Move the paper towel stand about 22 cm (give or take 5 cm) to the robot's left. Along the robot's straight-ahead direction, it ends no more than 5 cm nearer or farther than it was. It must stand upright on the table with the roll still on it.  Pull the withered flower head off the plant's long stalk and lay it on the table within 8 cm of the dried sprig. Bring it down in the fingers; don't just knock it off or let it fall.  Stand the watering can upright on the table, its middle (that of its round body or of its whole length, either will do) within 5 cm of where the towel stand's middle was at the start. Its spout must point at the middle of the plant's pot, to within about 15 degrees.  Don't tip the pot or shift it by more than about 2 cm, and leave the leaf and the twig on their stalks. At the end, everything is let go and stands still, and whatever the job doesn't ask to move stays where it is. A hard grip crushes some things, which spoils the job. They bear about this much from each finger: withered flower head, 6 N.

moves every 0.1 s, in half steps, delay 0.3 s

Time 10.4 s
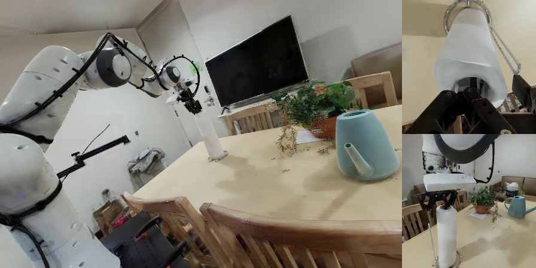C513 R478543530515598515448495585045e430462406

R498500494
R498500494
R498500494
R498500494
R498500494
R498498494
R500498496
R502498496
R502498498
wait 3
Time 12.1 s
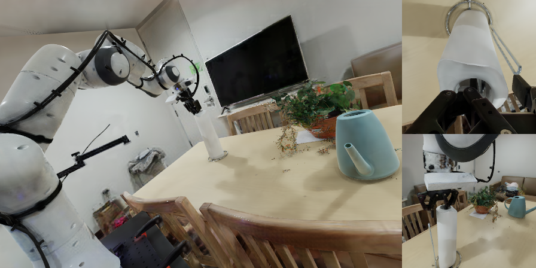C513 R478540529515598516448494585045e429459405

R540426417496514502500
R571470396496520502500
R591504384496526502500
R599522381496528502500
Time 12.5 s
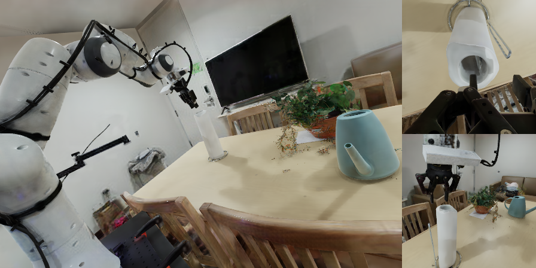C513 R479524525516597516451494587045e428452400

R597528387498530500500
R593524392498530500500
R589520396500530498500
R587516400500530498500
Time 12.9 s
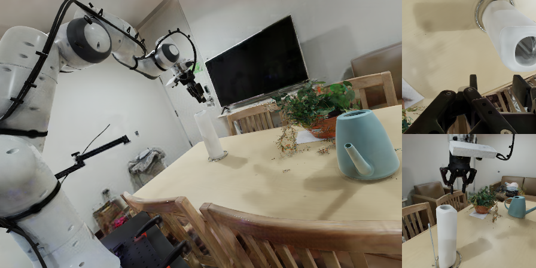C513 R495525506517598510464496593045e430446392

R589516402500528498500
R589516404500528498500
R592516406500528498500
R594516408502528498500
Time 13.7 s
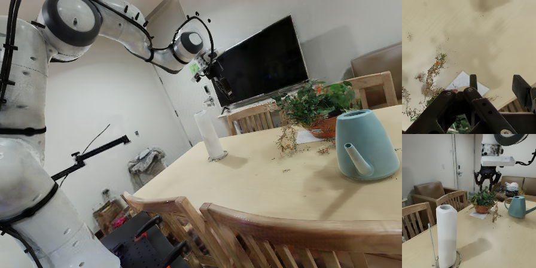C513 R527531471520598501495500600045e436442381

R596522421500526500500
R586522440502522500500
R577522458502518500500
R554518493502512498500
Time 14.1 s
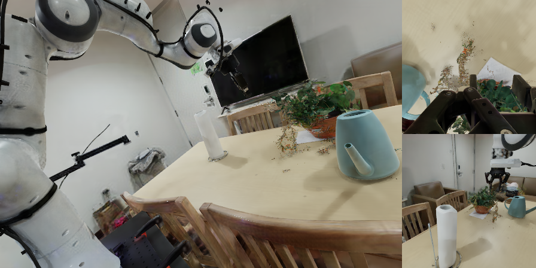C513 R541533453520598497511501599045e439442377

R535512519
R521510535
R515508540
R515506538
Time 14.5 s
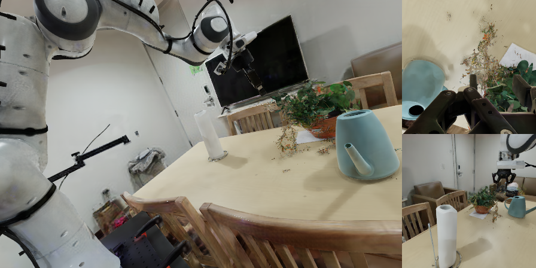C513 R549535442520598495519501598045e442443375

R515508536
R515506532
R515498524
R514490514
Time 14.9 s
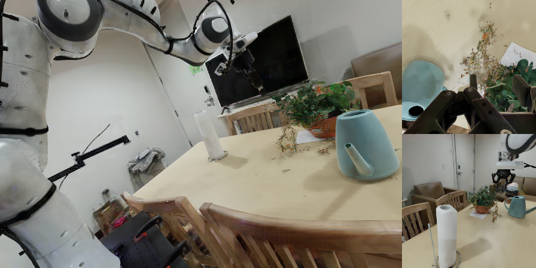C513 R549536444520598495519501598045e442444376

R512484504
R506484496
R502490494
R498496492
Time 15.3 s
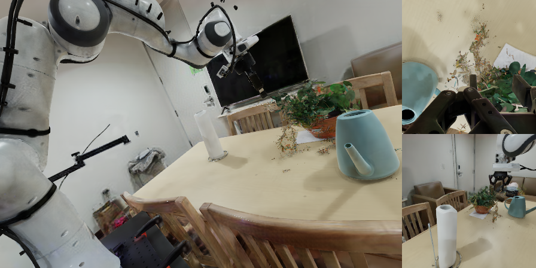C513 R551537448520598497519500598045e444447378

R496500494
R496502494
R496502496
R496502496
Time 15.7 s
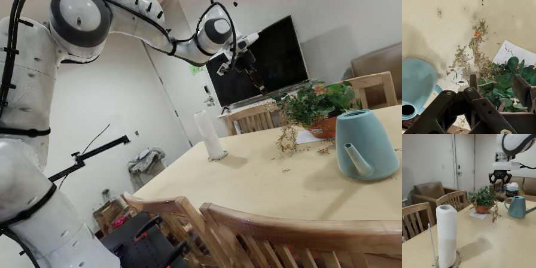C513 R552535448521598496519500598045e444447378

R496502496
R496502496
R496502496
R496500496
R496500498
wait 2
R498496498
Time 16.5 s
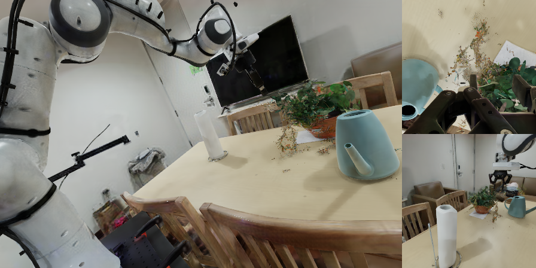C513 R551536447520598496519501598045e444447378

R500496498
R500496498
hold
hold
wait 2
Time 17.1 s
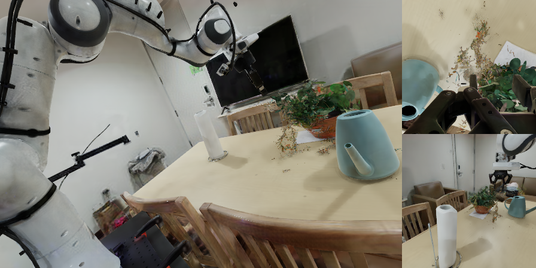C513 R551536447520598495519501598045e444447378

hold
hold
hold
hold
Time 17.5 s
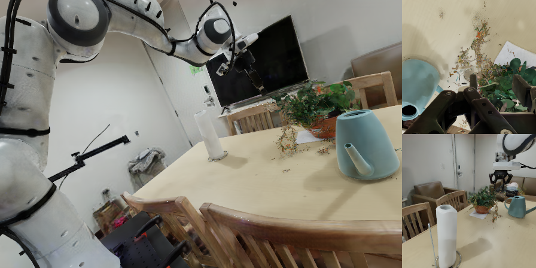C513 R551536447520598496519500598045e444446378

R493512480
R487526458
R485542446
R486552442
R493558456
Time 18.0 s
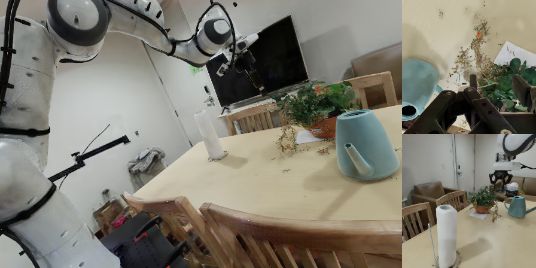C513 R551537446521598496519500598045e444446377

R499560472
R506560486
R512560494
R514546500
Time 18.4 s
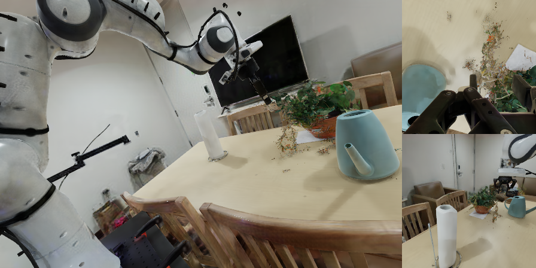C513 R550546439520598496520500598045e444444374

R516532502
R516518504
R514508504
R514506504
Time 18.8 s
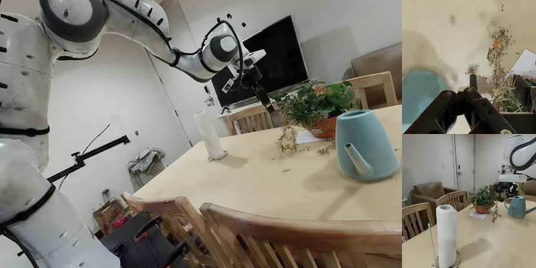C513 R549552438520598496519500598045e445445374

R514506504
R514506504
R512506506
R510504508
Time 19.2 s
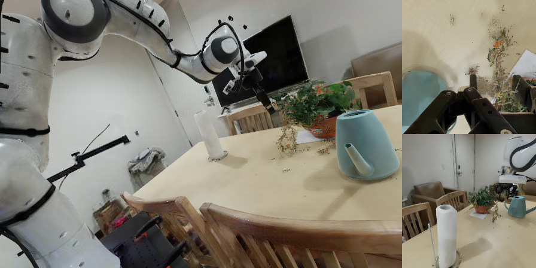C513 R549553437520598496519500598045e445446375

R508502508
R504500506
hold
hold
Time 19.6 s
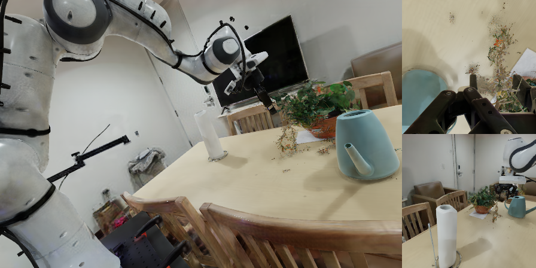C513 R551553438521598496519500598045e446447375

R498498498
R498498496
R496498496
R496500496
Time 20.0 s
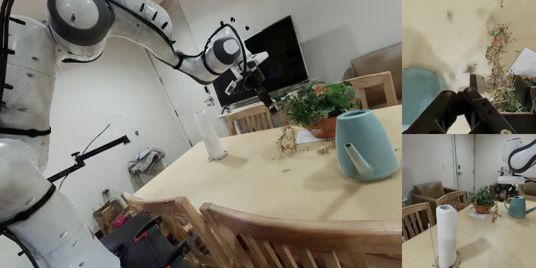C513 R551553438521598496519500598045e446448376

R496500498
R496500498
R496498498
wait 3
R498498500500500502477
R498496500500500502477
R498498500500500500479
R498498502502500500488
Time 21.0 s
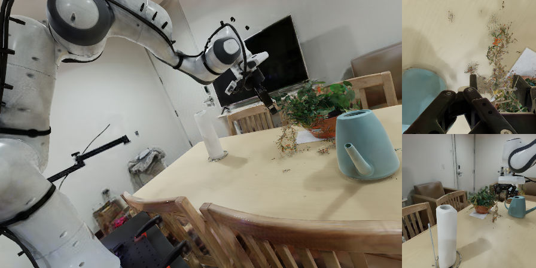C513 R551554438520598495519501598042e446448376

hold
hold
R498498494502512500500
R498498486502522500500
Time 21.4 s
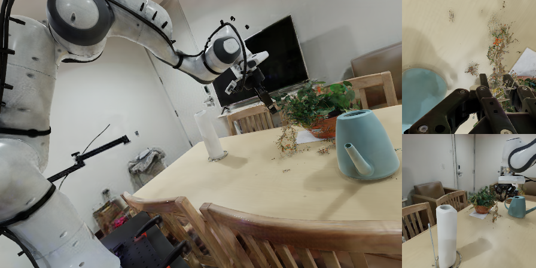C513 R551553438520598495519501598021e446448376

R497498478502534500500
R495498472500542500500
R493498470500544500500
R491496472500546500500
R491496474500540500500
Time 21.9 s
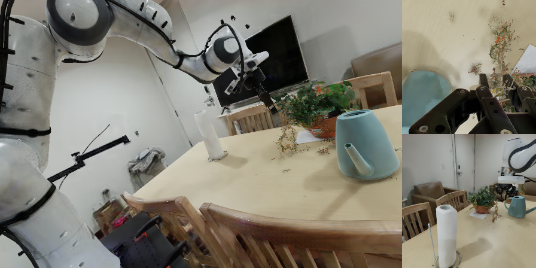C513 R552554436520598494529500596021e446447376

R493496474500534500500
R493496474502524500500
R493496472502516500500
R491498468502512500500
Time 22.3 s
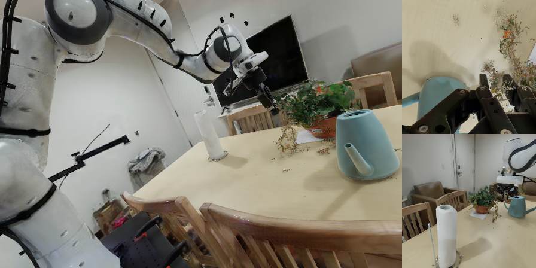C513 R551554432518598490545501589021e445447376

R487498466500510502500
R485500456502508502500
R483500448502508502500
R485500454502506500500
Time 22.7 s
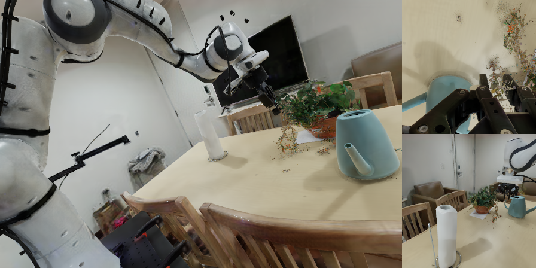C513 R552553429518598489548501588021e445447376

R485498466
R488498482
R488500492
R490500494
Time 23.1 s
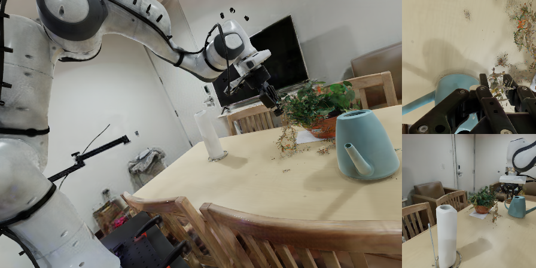C513 R552553424517598488551502586021e444445375

R490502494
R490502494
R494500494
R496498496
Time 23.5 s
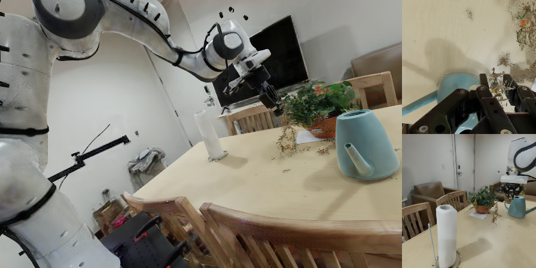C513 R551553423518598488550501586021e444444374

hold
hold
hold
R502502504
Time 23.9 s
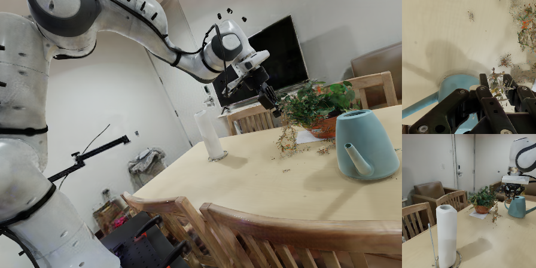C513 R550553422518598489550500586021e443443373

R502502502
R502502502
R502502502
R502502502
R502502502
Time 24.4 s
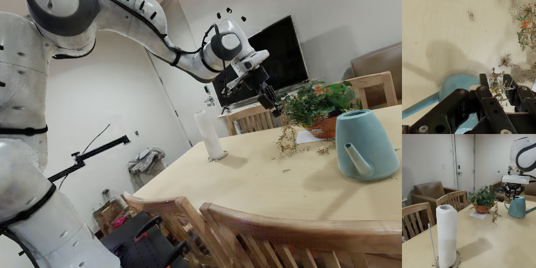C513 R550553422518598489551500586021e443443373

R502502502
R502502502
R502502502
R502502502
R502502502
R502502502
R502502502
R484526496
R464550491
R438586488
R420612484
R416628486
R422636490
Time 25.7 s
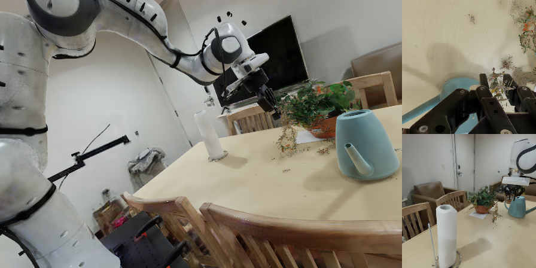C513 R547558422517598490552500586021e443443373

R436634494
R450628497
R470618497
R484608496
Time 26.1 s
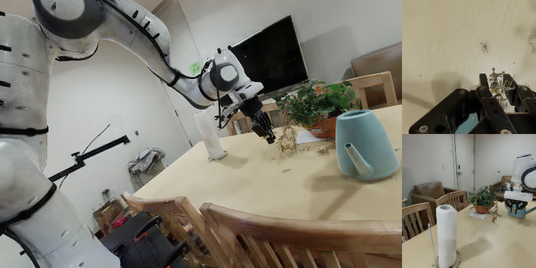C513 R534579422516598491552500586021e444446376

R498590496
R506574496
R514554498
R518540500
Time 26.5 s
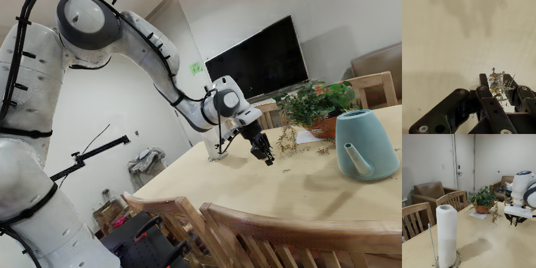C513 R528596422516598490552500585021e447452381

R520522501496498496500
R518510502496498496500
R518504502496498496500
R516500502496498496500
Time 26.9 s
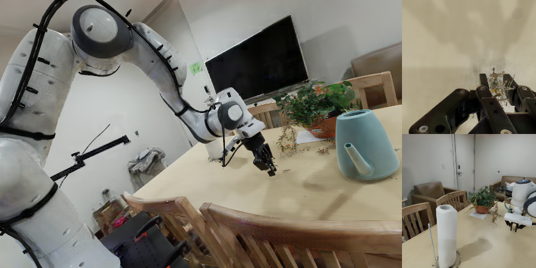C513 R528604422515598490552500585021e450457383

R514500500
R512500500
R510502498
R506502498
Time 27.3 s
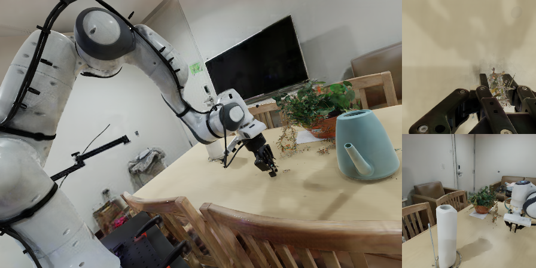C513 R529604422516598490552500585021e450458383

hold
hold
hold
hold
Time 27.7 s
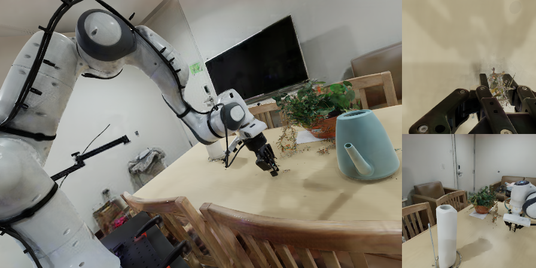C513 R530605422518598489551500586021e450459384

hold
R498498500500500500521
R498498500500500500521
R498498500500500500519
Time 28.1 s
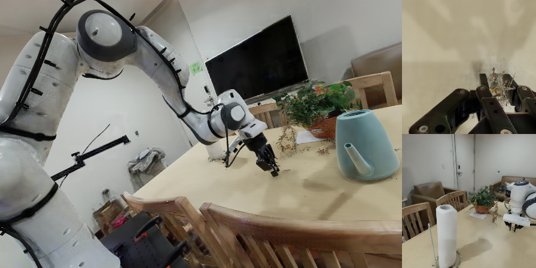C513 R530605422517598489551501586021e450459384

R498498500500500500511
hold
hold
hold
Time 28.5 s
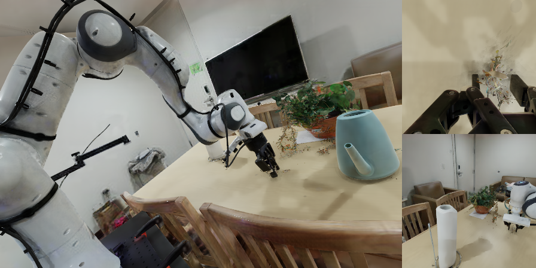C513 R530605422517598489551501586043e450459384

hold
R506468492
R514438484
R523394471
R529360463
R537344455
R537340451504496504500
